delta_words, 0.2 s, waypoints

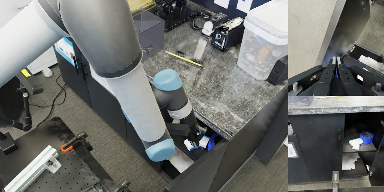R 178 809 522, 39 90 -17, -81 43 41, 1. Camera 1179, 0 74 68, 100 0 0

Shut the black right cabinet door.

R right 32 up 19 near 72 tipnear 6 ccw 2 tipleft 5 close 1
